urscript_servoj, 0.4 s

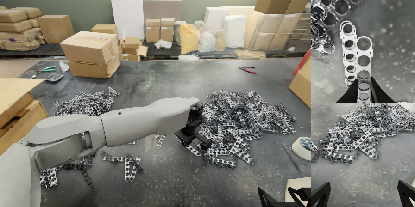R joints 45 -4 -17 146 -12 -33 7, 344 -309 122, 93 -1 -37, -1 -100 2, 89. L joints 72 20 -90 -83 -14 18 82, 575 -72 44, 0 0 -100, -69 72 0, 17. Torso joints -236. Base. Camera 155 59 637, 77 1 -64, 0 -100 -1
servoj([0.7941, -0.0754, -0.2957, 2.5449, -0.2011, -0.5826, 0.1178]) # right
rq_move(3) # right
servoj([1.2595, 0.3438, -1.5656, -1.4572, -0.2516, 0.3194, 1.4335]) # left
rq_move(208) # left
set_torso([-0.236])
set_base([0.000, 0.000, 0.0000])

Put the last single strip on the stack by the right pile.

servoj([1.2431, 0.2825, -1.5716, -1.3763, -0.2516, 0.2930, 1.4124]) # left
rq_move(218) # left
